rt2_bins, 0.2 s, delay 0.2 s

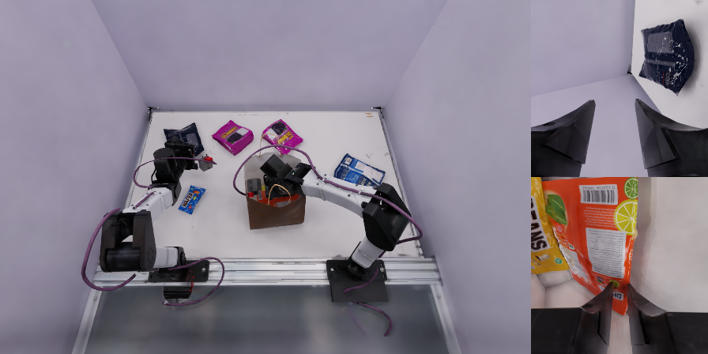R 277 -62 112, 38 18 -91, 91 10 40, 17. L 416 331 179, 94 -10 -33, -33 3 -94, 55. Camera -163 14 969, 49 -1 -87, -1 -100 1

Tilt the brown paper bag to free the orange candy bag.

0 130 128 129 129 127 127 255 128 128 128 128 128 128 96
